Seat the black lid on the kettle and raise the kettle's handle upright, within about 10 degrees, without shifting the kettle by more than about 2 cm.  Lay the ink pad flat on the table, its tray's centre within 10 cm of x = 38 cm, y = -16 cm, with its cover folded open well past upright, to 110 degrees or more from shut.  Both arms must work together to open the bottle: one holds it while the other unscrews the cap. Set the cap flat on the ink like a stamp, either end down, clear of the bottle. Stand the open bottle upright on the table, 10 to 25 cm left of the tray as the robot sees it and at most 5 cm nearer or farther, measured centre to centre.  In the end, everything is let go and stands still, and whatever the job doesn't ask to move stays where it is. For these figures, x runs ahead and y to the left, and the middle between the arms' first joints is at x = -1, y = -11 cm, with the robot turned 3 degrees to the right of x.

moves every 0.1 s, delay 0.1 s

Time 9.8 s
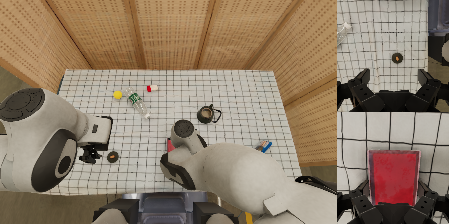C568 R510715290501600500501500400080e540561229 L437643279501600499495499400085e429559162

R499503500
hold
hold
hold
R499501500500501500514
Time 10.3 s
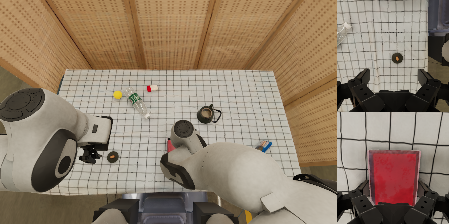C568 R510715290501600500501500400080e539561230 L437643279501600499495499400085e429559162

R499501500500501500506
R499501500500500500506
hold
R501496500
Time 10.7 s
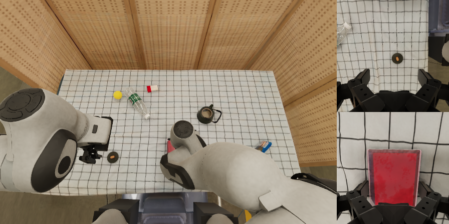C568 R510716290501600500501500400085e539562230 L437643279501600499495499400085e429559162

R501492500
R501493499
R501497499
R501501499499500500485
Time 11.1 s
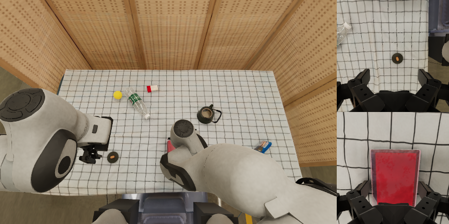C568 R510714290501600500501500400085e540561228 L437643279501600499495499400085e429559162

R500500499500500501485
R500499500500500501488
R500500499500500500491
R500500499500500500491
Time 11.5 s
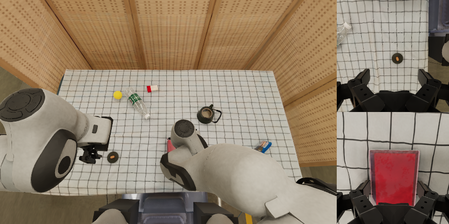C568 R510714290500600500501500400079e540561228 L437643279501600499495499400085e429559162

R500500499500500500491
R500498499492500500490
R500495499485500500490
R500493502481500500490
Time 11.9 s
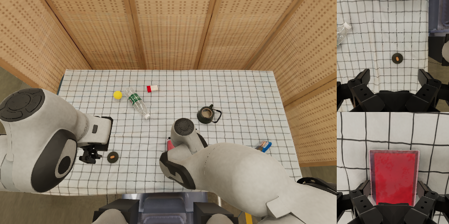C568 R510713289501600494501494400079e540561229 L437643279501600499495499400085e429559162

R498493505483500500490
R498494503483500500490
R498493503482500500490
R499494504483500500490
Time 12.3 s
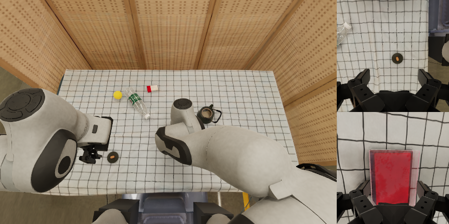C568 R510711289501595468500468405079e541564235 L437643279501600499495499400085e429559162

R499494505483500500490
R498493505483500500490
R499493506482500500490
R499496505490500500490
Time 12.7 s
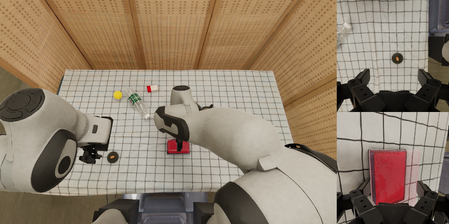C568 R510708290501584446500446416079e541570243 L437643279501600499495499400085e429559162

R499499504
hold
hold
hold
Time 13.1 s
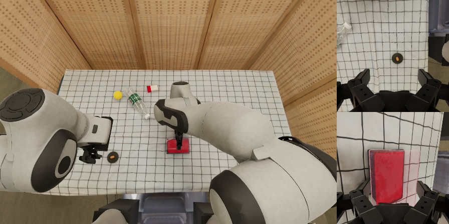C568 R510708291501581441500441419079e541573247 L437643279501600499495499400085e429559162

hold
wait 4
R501500500500500500514 L488500501
R501500500500500500506 L476500502
R501498501508500500506 L468500503
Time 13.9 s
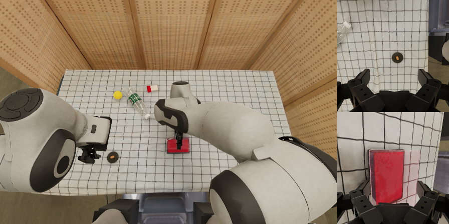C568 R510708291501581441500441419082e541572246 L434643280500600499495499400085e429559162

R500495502517500500500 L470500503
R500492498521500500500 L473500503
R500492494520499500500 L471500503
R501497497520500501500 L470500503
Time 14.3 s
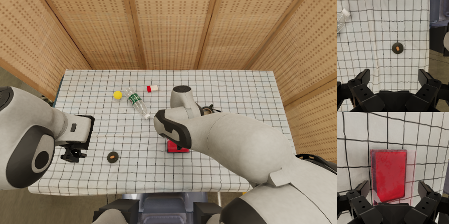C568 R510705292501592461500461408085e542565236 L422643280501600499495499400085e429558163

R501498497520500501500 L471500504
R501503495520500500500 L472500504
R500509497520500500500 L471499503
R500510500520500500500 L470499503
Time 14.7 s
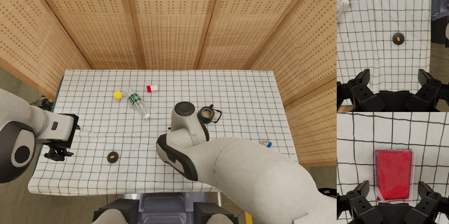C568 R510704292500599489501489401085e543558225 L410643282501600499495499400085e429557166

R502506503520501500500 L471500503
R501493510515501500500 L471500504
R501485514510500500500 L471500503
R501479522506500499500 L470499503
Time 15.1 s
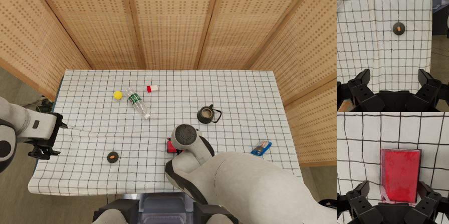C568 R510705294500599513500513401085e543557221 L398643283501600499495499400085e428556169

R500479522505500499500 L471500503
R499485522 L471501503
R500488525502500500500 L471500503
R500494530 L471500503
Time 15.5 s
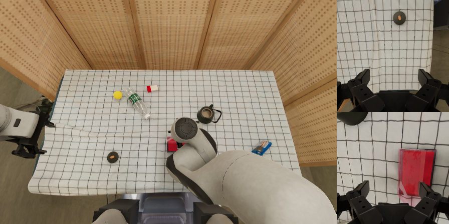C568 R510697303500598520501520402085e544556220 L386643284501600499495499400085e427554174

R500500533 L471499503
R499507531 L470500503
R499510527 L470500503
R498515520 L470500503
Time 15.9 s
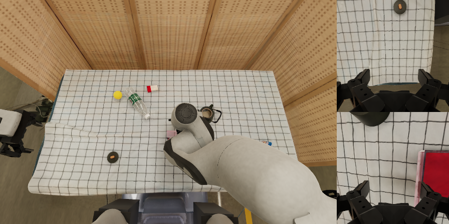C568 R510697316500598521501521402085e543559226 L374643285501600499495499400085e425553180

R499518519 L471500503
R499512512 L483500502
R499504505 L495500501
R499484494495500500500 L503500501
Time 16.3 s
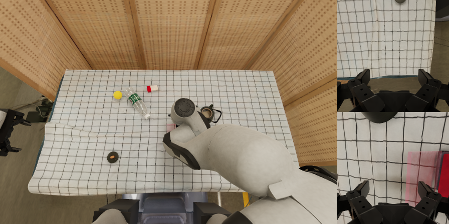C568 R510702322500598520501520402085e541563232 L365643285500600499495499400085e424552185

R499473488489500500500
R500469489488500500500
R500476492492500500460
R500488491495500500460
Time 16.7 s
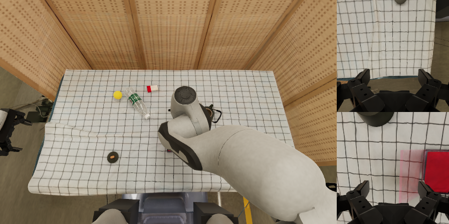C568 R510692319501600509500509400083e544559227 L366643286501600499495499400085e424552185

R499489492496500501460
R499487494497500501467
R500490495497500500476
R499494496498500500486
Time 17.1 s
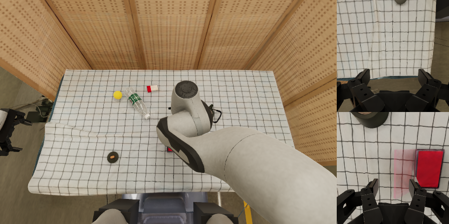C568 R510687316500600504500504400050e545557223 L366643286501600499495499400085e424552185

R499494497498500500495
R500493497
R500493496498500500500
R499494496
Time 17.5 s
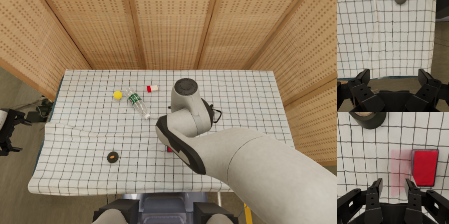C568 R510684315501600502500502400040e545557222 L366643286501600499495499400085e424552185

R499497498
hold
hold
hold
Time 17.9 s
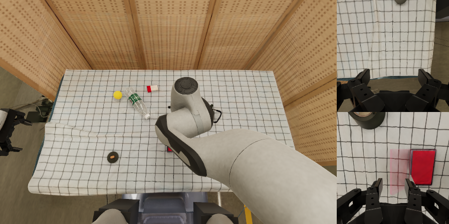C568 R510683314501600501500501400040e545556221 L366643286501600499495499400085e424552185

R493502499499499501500e498501503
R473504497499497501500e492504507
R445508494499494501500e482508512
R419512487499492500500e471512515
R406515478499492500500e463515514
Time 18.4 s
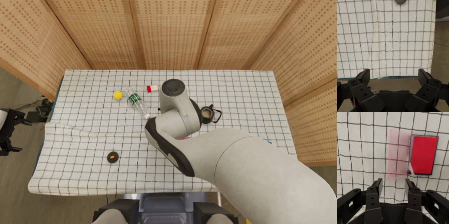C568 R495685312500600500507500400040e541558223 L366643286501600499495499400085e424552185

R401517469500491500500e458517509
R400518458500490500500e455519503
R403520449501490499500e453520498
R414520446501491499500e456520493
